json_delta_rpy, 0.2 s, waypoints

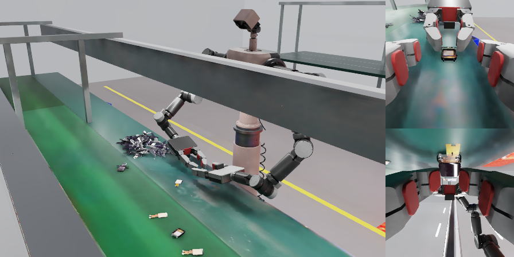R 310 14 35, -7 96 -26, -100 -6 3, 30. L 307 49 42, 7 -96 -27, -100 -6 -3, 106. Base. Camera 1095 1452 855, -43 -84 -34, -89 46 0

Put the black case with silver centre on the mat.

{"right": {"position": {"x": 2.2, "y": 1.7, "z": -2.3}, "rotation": {"roll": 0.2, "pitch": 0.1, "yaw": -0.1}}, "left": {"position": {"x": 0.5, "y": -0.3, "z": 0.2}, "rotation": {"roll": 0.0, "pitch": 0.1, "yaw": 0.0}}}
